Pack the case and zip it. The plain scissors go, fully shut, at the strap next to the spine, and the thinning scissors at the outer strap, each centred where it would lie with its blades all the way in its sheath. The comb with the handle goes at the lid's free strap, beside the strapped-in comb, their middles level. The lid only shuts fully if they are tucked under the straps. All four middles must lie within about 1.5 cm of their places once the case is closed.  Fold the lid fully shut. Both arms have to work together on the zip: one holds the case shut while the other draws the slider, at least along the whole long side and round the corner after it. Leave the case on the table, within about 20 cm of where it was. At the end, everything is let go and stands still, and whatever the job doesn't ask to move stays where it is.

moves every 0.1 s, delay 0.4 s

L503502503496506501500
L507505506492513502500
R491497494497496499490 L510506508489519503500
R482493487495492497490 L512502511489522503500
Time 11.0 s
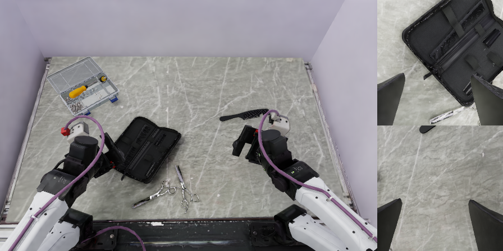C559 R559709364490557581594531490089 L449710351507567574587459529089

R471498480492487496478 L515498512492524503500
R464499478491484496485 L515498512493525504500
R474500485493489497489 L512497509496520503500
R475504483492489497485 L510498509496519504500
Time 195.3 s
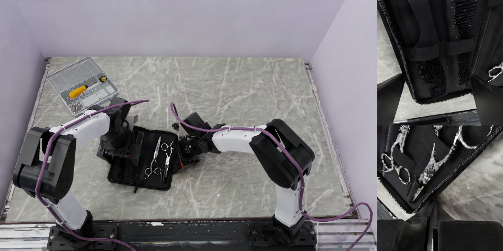C559 R497739351439579499574557536000 L456731356515599507598487483089

R502502499 L482494498499498498500
R502502498 L472497502500499495500
R502502499 L465500502500500494500
R502502499 L468504500500502489500
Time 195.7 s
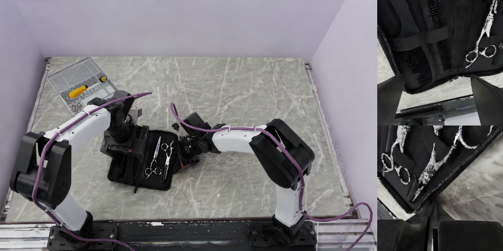C559 R497739351439579499573557536000 L462723356520598506597481483089

R502502499 L474505500500505484500
R502502499 L489509500501506480500
R502502499 L502513500501507477500
R502502499 L519511498500507479500
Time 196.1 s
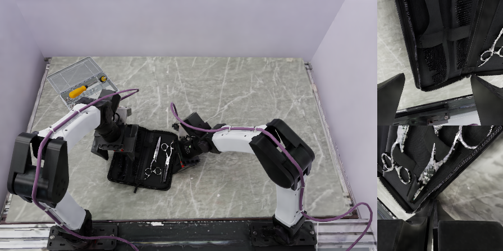C559 R497739351439579499573557536000 L451725357523597505597478488089

R502502499 L526505497500506482500
R502502499 L527498500502504486500
R502502499 L521495501502503490500
R502502499 L520495499501502492500
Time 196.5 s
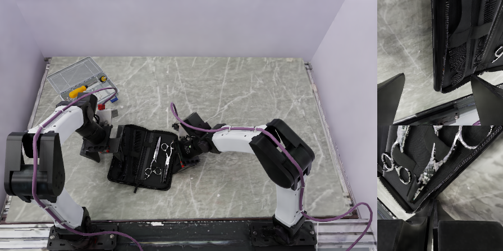C559 R497739351439579499573557536000 L447729356539592502591462487089

R502502499 L518495499501501493500
R502502499 L518495498500501493500
R502502499 L518495497500500493500
R502502499 L518494498500500493500
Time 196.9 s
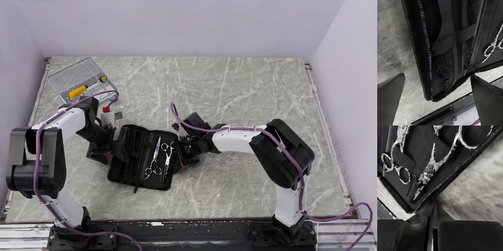C559 R497739351439579499573557536000 L452729356546589503588455484089

R502502499 L517494497499500493500
R502502499 L514493498499500494500
R502502499 L512493499500499495500
R502502499 L509494499500499496500
